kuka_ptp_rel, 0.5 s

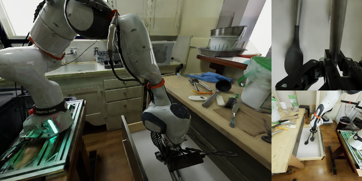R joints -23 50 -2 -111 22 161 -134, 526 -254 -248, 6 8 -99, -100 4 -5, 17. Camera 278 -541 317, 24 86 -44, 97 -25 2

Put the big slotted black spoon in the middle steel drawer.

PTP_REL {A1 -2.40, A2 17.76, A3 0.89, A4 18.13, A5 -2.94, A6 -0.22, A7 0.48}
GRIP(0.0)
